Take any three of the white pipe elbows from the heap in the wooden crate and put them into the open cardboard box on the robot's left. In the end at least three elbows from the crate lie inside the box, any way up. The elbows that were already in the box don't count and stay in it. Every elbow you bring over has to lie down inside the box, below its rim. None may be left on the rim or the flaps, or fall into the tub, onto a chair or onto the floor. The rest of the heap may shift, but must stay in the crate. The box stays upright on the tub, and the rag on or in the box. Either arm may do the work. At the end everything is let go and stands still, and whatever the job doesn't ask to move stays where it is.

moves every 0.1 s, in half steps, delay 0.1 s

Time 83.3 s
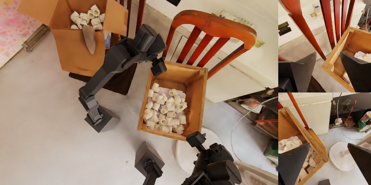C576 R578645233560565547562501421085 L528634329567562541538518409052

L571568394498538524500
L567570393498540524500
L559570391498540524500
L553570389498540524500
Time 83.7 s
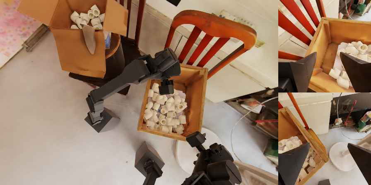C576 R578645233560565547562501421085 L542648307564574522508521403052

L542562395497536520500
L533558403498534518500
L523546419499528514500
L517540430499524512500
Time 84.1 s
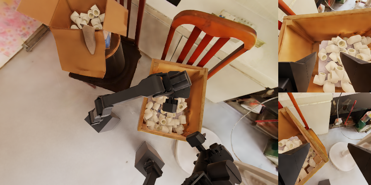C576 R578645233560565547562501421085 L550660287556583505481519404052

L510530449500518510500
L505524460498514508500
L503512480499508504500
L501502494
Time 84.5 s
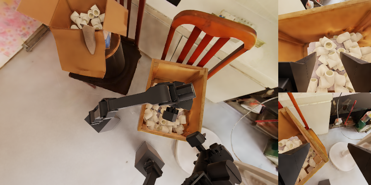C576 R578645233560565547562501421085 L552666277550586498469516406052

hold
hold
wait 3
L509518498
L517534496499498498500
